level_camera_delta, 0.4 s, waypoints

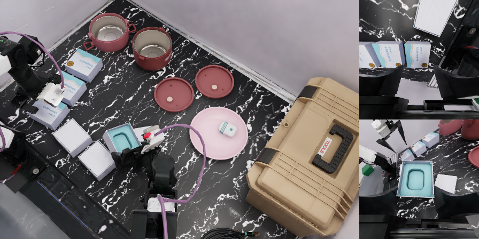R -132 1022 417, -64 16 75, 74 38 55, 84. L -421 1021 585, 27 95 -14, -47 0 -88, 91. Camera 1131, 3 89 45, 100 -3 0

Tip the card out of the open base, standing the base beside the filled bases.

R509521423510473465494 L500500500500500500501
